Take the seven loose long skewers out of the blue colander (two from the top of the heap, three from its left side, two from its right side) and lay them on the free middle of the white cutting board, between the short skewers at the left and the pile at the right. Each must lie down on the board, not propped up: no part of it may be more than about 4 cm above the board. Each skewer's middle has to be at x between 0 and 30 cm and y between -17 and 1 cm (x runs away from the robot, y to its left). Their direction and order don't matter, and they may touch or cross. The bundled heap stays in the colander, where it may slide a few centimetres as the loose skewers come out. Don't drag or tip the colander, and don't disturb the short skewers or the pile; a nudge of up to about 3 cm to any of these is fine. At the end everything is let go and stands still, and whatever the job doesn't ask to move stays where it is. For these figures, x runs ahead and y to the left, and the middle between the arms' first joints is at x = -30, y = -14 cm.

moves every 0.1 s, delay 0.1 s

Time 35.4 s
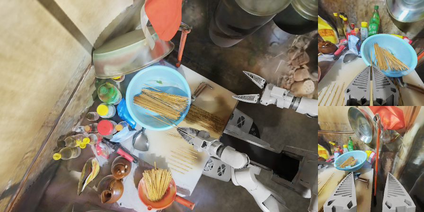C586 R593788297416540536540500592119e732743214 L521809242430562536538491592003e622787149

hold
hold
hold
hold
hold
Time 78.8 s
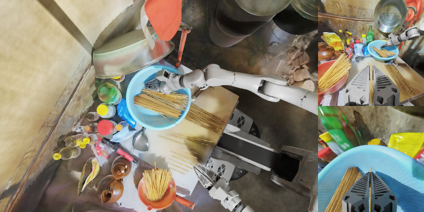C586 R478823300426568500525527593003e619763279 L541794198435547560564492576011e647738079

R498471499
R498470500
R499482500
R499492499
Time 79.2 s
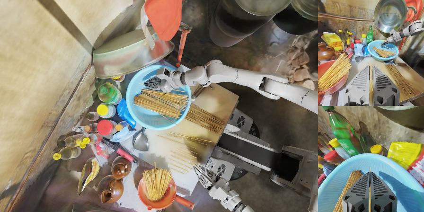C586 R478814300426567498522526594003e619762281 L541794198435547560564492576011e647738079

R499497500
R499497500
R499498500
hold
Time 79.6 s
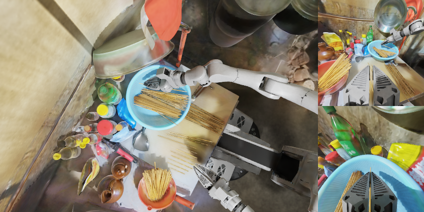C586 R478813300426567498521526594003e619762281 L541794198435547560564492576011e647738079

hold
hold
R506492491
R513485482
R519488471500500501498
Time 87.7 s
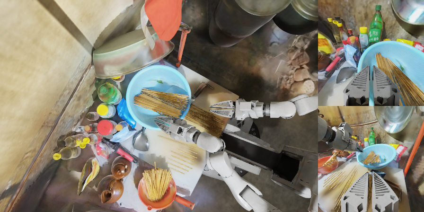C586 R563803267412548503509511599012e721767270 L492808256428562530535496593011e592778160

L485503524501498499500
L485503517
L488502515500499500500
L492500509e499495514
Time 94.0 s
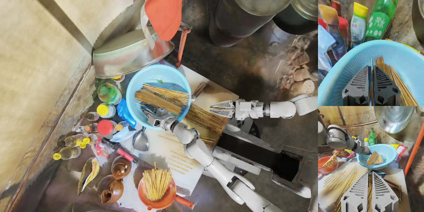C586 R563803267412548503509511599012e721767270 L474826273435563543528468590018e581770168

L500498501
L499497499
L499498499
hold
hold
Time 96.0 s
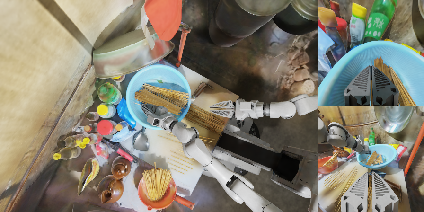C586 R563803267412548503509511599012e721767270 L473825273436564542528468591003e580768169

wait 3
L500488499
L500477499
L507468494500500502497
L514464487
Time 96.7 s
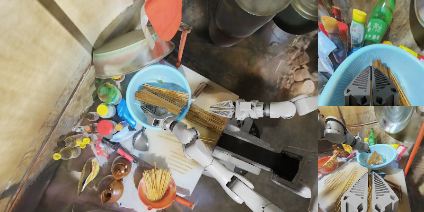C586 R563803267412548503509511599012e721767270 L473819273435564542528468591003e580769168

L522479479500499503497
L525491475500498503497
L527501473499499502497
L527503473499499502497
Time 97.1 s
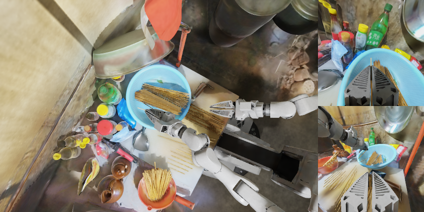C586 R563803267412548503509511599012e721767270 L481809265432561541528469591003e589776164

L527505471499499503497
L528506472499499503497
L527506471499498503498e538515483
L527505471499498503498e540513484
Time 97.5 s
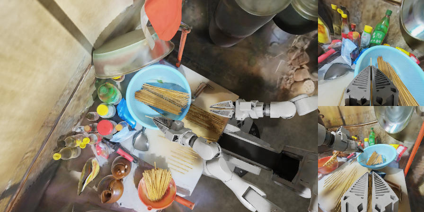C586 R563803267412548503509511599012e721767270 L491809254429558540527471592003e601782155

L529506473499499502497
L528506472499499502497
L527506472499499502497
L527505472499499503497e538503477
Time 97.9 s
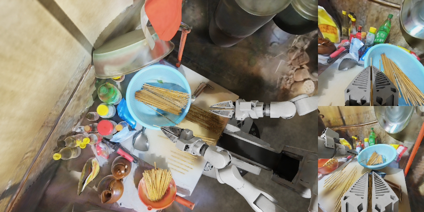C586 R563803267412548503509511599012e721767270 L501810242426555538526472592003e615786147

L525513475499499503497e538501476
L525522479500499502497
L522524480
L514530487
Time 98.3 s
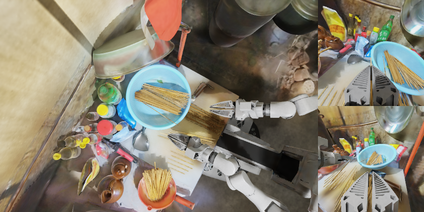C586 R563803267412548503509511599012e721767270 L510815233423553536526473593003e627786137

L507535494
L504534498
L503524499
L502519500
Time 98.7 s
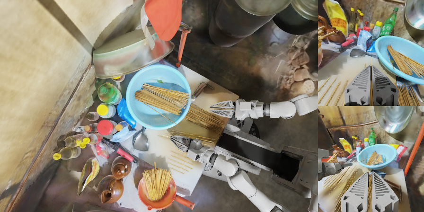C586 R563803267412548503509511599012e721767270 L513827230423553536525474593003e632785132

L501518500
L501516500
L501513501
L502509501
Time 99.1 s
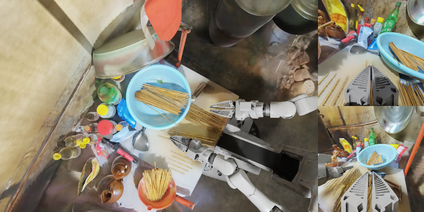C586 R563803267412548503509511599012e721767270 L513833230423553536525474593003e632785131

L501508501
L501507501
L501506501
L501505501
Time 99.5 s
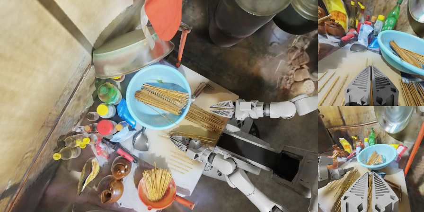C586 R563803267412548503509511599012e721767270 L513836230423553536525474593003e632785131

L501506501
L501506501
L501504501
L501502501499500501514
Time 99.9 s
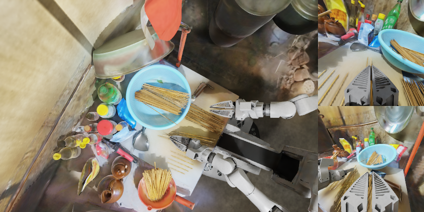C586 R563803267412548503509511599012e721767270 L513838230423553536525474593003e632785131

L501500502499500501510
L500500501500500501507
hold
hold
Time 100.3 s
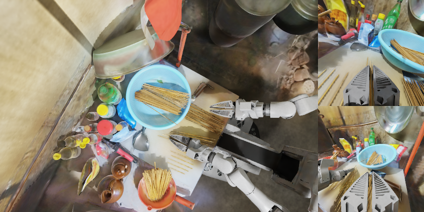C586 R563803267412548503509511599012e721767270 L513839230422552535525474593011e632785131

hold
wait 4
L501489501497503499500
L501477501495505499500
L500462508492507500500
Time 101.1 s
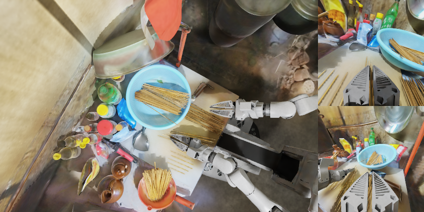C586 R563803267412548503509511599012e721767270 L514836231424554536528477593011e630785131

L502455515490509499500
L502451523490511499500
L500450525490511500500
L493461528491509500500
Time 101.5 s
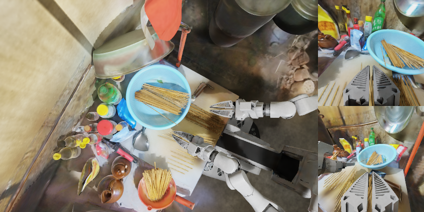C586 R563803267412548503509511599012e721767270 L516821237430561538540489591011e621785137

L487472533492509500500
L489481531494508500500
L488489528495506500500
L489496524495505499500
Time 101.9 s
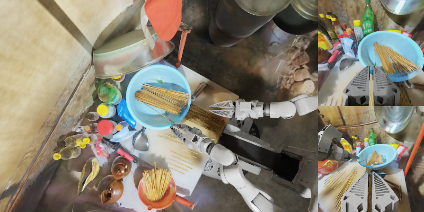C586 R563803267412548503509511599012e721767270 L513812248435566538550499587011e607784151

L489498521496504499500
L490497517497503500500
L495497511498502500500
L496501506
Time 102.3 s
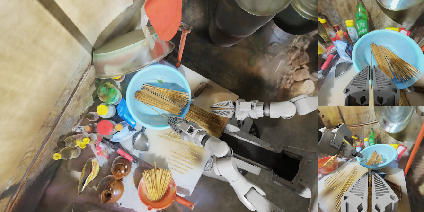C586 R563803267412548503509511599012e721767270 L509812255438568538554503584011e598781157

L496506502
L496506502
L496505501
L496504501
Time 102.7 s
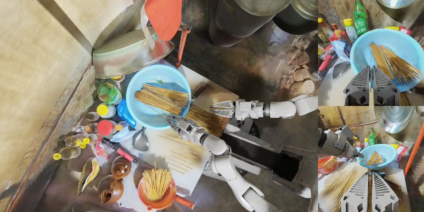C586 R563803267412548503509511599012e721767270 L508815256438569538555504583011e595780157

L497503501
L497503501
L497503502
L497502501
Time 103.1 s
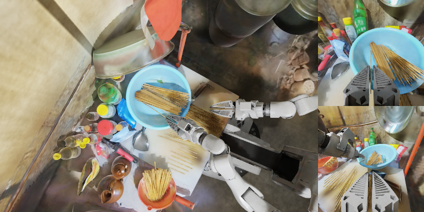C586 R563803267412548503509511599012e721767270 L507816257438569538555504584011e594780156

hold
hold
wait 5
L497507501
L494514503
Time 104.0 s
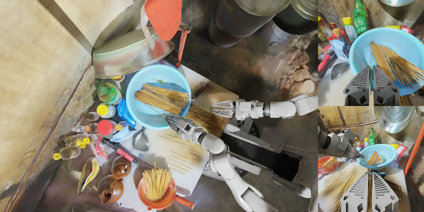C586 R563803267412548503509511599012e721767270 L506817257438569538555504583011e594779156

L494515502
L495512501
L496508500
L497506500
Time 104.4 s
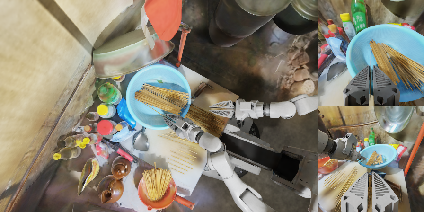C586 R563803267412548503509511599012e721767270 L505822258438569538555504583011e592779154

L498504501
L499503500
L499501500500500501488
L500500500500500501488e497499496
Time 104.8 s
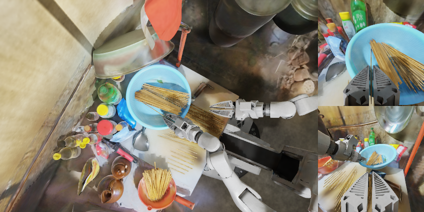C586 R563803267412548503509511599012e721767270 L504824258438568538555504584007e592779154

hold
hold
hold
L503493494500496500497
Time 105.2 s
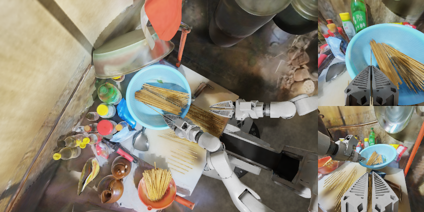C586 R563803267412548503509511599012e721767270 L504824258437568538555504583003e592779153

L506485489501493500497
L507489495501496500497
L506497501
L502500501
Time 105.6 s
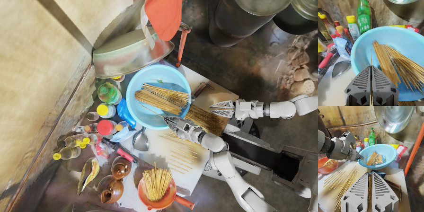C586 R563803267412548503509511599012e721767270 L505820255434567534550504587003e595780155

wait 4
L503488497502499502497
L504475494503498505497
L512469485506495504497
L519467478508493503497
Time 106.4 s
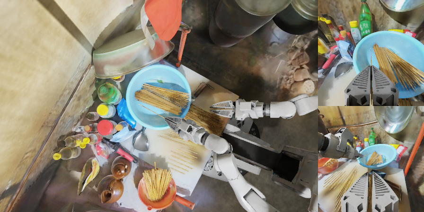C586 R563803267412548503509511599012e721767270 L506813254431563535548503588003e599782154

L526482475508494501497e548513492
L529496475507495500497e551511487
L531504474506495498497
L519503483504496499497
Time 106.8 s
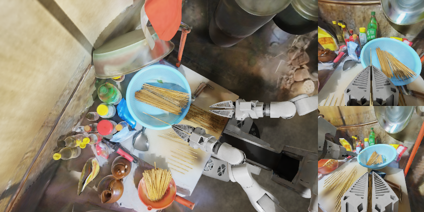C586 R563803267412548503509511599012e721767270 L516806245427558536540495591003e615786149

L518503481504496500497
L522502477505495500497e542500479
L527504473506495500497e551497477
L521504484505497499497
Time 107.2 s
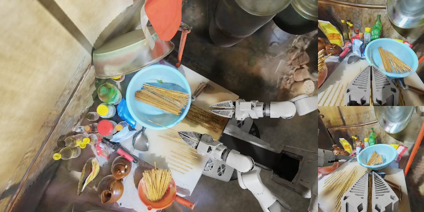C586 R563803267412548503509511599012e721767270 L524806236424555535534489593003e629786141

L521505482504496499497
L523503477505495500497
L528506474506495500497
L520505482504497500497e534487480
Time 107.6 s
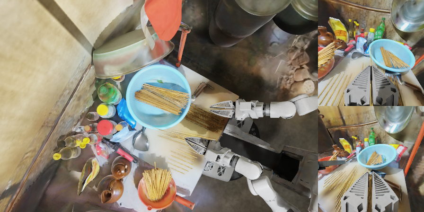C586 R563803267412548503509511599012e721767270 L533806228422553534529481594003e643783132

L517515485503497499497e530486483
L517523484504496499497
L520529481504496500497
L514534487
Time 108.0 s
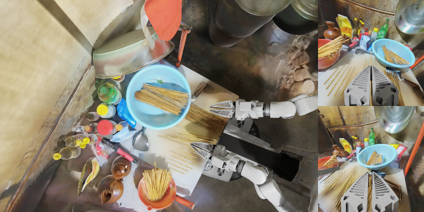C586 R563803267412548503509511599012e721767270 L539812222421551534524475594003e655778124

L507539493
L501536495
L499524496
L499519497
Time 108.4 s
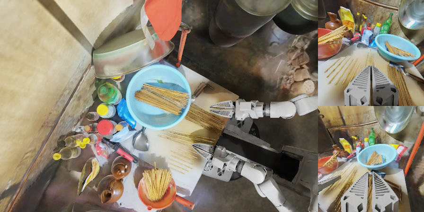C586 R563803267412548503509511599012e721767270 L543826220421551534523474594003e658775119

L498518498
L497516498
L497512498
L497509498
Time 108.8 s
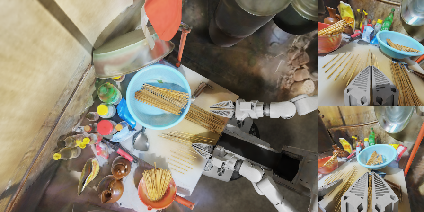C586 R563803267412548503509511599012e721767270 L543833220421551534523474594003e657775119

L497507498
L496505499
L496505499
L497504498
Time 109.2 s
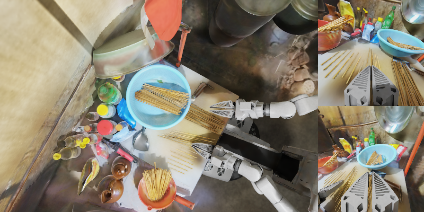C586 R563803267412548503509511599012e721767270 L543836220421551534523474594003e657775119

L497504498
L497504498
L497503498
L497501499500500501514
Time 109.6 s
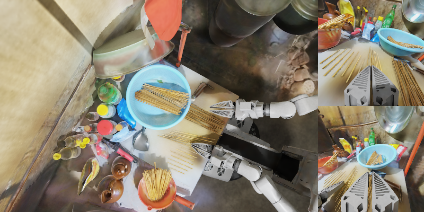C586 R563803267412548503509511599012e721767270 L543838220421551534523474594003e656776120

L496499499500500501511
L496498498499500501509e504500503
L497498498e504500503
hold
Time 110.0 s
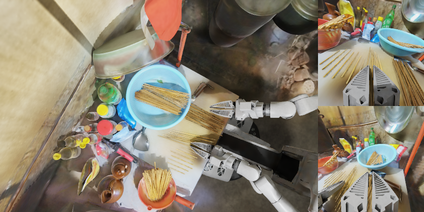C586 R563803267412548503509511599012e721767270 L542838220421551533523474594012e657776120

hold
hold
hold
hold
hold
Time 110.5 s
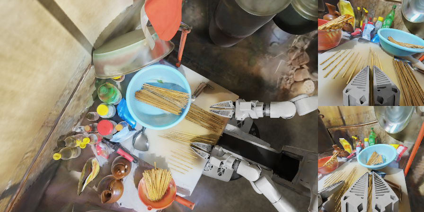C586 R563803267412548503509511599012e721767270 L542838220420551533523475594012e657775120

hold
L500486500499504501500
L500471500498508502500
L500458490497512503500
L501451481496514503500
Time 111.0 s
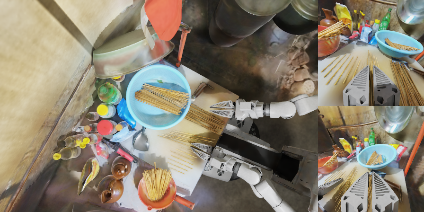C586 R563803267412548503509511599012e721767270 L541830218422550538530477592012e656773115

L503449476495516504500
L504450476495517504500
L505452476495516504500
L506452477496516503500e504459466
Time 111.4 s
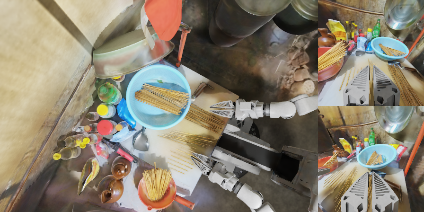C586 R563803267412548503509511599012e721767270 L539808207428547550550486585012e654761097

L507463482497513502500e505467476
L507473487497510501500
L505488494498506500500
L504498500
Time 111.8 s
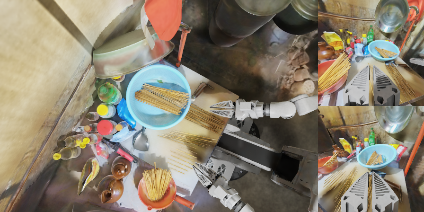C586 R563803267412548503509511599012e721767270 L540794199435547559564491577012e654749087

L503501502
L501500502
hold
hold
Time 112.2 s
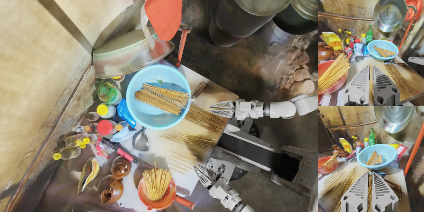C586 R563803267412548503509511599012e721767270 L541794199436548560564492576012e654748086

hold
hold
hold
hold
